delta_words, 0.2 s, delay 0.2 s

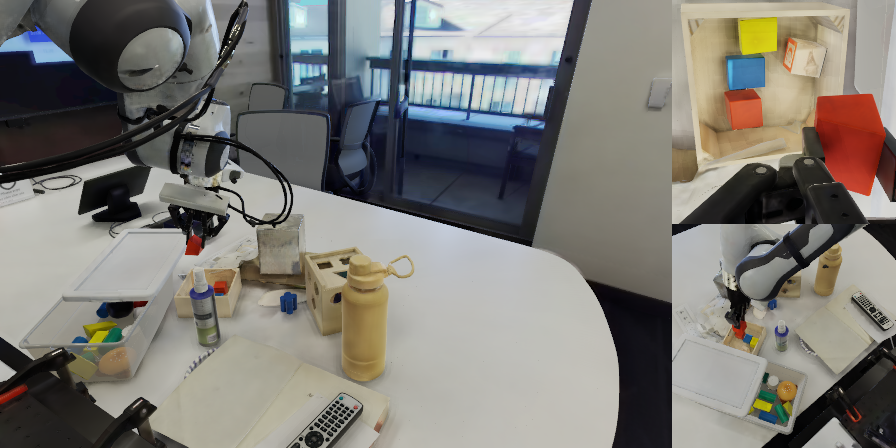R -336 461 859, -25 96 7, -97 -25 -1, 32. Camera 648, 0 44 90, 100 1 0

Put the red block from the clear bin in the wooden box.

R left 14 down 75 away 35 tipaway 1 cw 1 close 32
